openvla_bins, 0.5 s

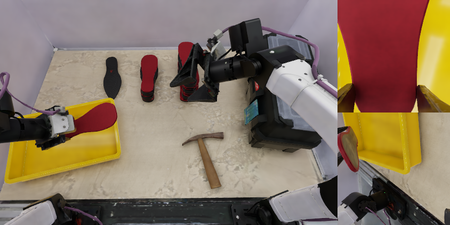R 42 -64 534, -81 8 58, 57 37 74, 90. L -326 56 599, 51 2 86, 26 95 -17, 49. Camera 694, 0 -49 -87

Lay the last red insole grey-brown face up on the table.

109 125 118 83 113 126 255 164 115 108 162 160 123 25
